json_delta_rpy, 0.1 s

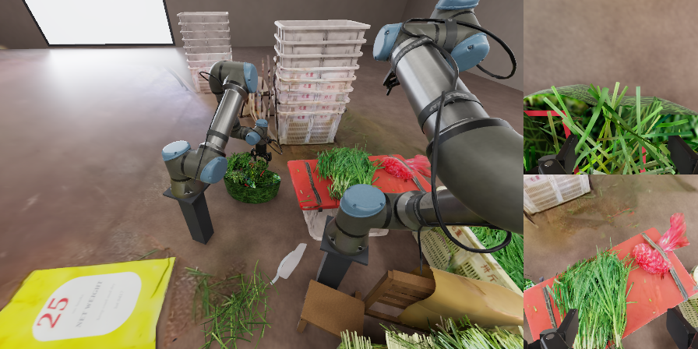R 367 -417 465, 48 1 -88, 0 -100 -1, 88. L 564 217 -166, 0 0 -100, -3 -100 0, 88. Camera -533 -241 745, 70 29 -65, 38 -92 0

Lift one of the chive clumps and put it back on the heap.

{"left": {"position": {"x": 0.3, "y": 0.1, "z": -6.3}}}
